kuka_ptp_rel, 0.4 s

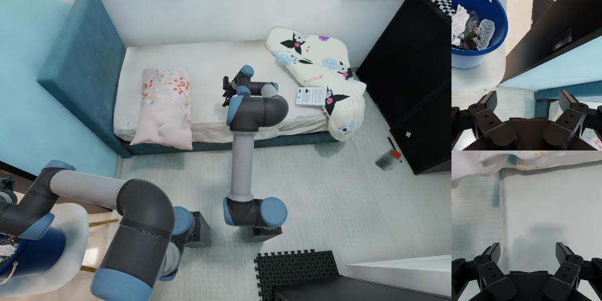R joints -188 -39 72 -122 -61 -92, 785 -54 156, 5 48 -87, 99 -12 0, 77. L joints -109 -96 112 -142 -103 -34, 109 750 508, 40 48 -78, 87 5 48, 85. Camera -149 -3 1231, 46 -3 -89, -8 -100 -1

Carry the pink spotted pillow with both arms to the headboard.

R: GRIP(76.6)
L: PTP_REL {A1 -3.40, A2 -3.99, A3 3.43, A4 -4.91, A5 0.28, A6 -9.29}
L: GRIP(84.9)
